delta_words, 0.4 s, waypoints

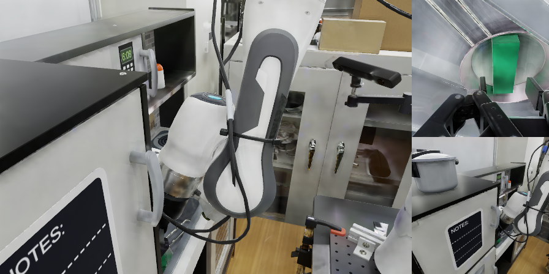R -128 494 455, -40 91 -9, 25 1 -97, 51. Camera 464, 0 46 89, 100 0 0

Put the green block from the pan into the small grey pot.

R left 7 down 23 near 3 tipaway 0 open 1
